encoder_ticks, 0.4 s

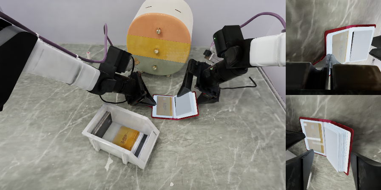R joints 9 106 67 -25 -19 23, 379 -182 54, 37 38 -85, -8 -90 -44, 70. L joints -33 128 76 9 25 -51, 387 -62 16, 33 -72 -61, -3 -66 75, 0. Camera -14 -20 501, 66 -1 -75, 1 -100 3
2146,3249,2806,1768,1837,2304,70,1669,3502,2910,2153,2329,1469,0

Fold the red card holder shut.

2132,3165,2652,2000,1734,2437,70,1669,3505,2908,2142,2326,1472,0
